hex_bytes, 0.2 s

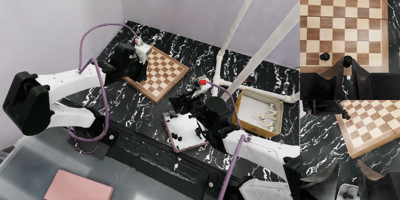R 107 576 337, -56 18 81, 81 34 48, 30. L -23 600 477, 57 59 58, 75 -8 -66, 12. Camera 712, 1 87 49, 100 -1 0

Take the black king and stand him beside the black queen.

800800800800800800AE777F7F584D8047F680BF11
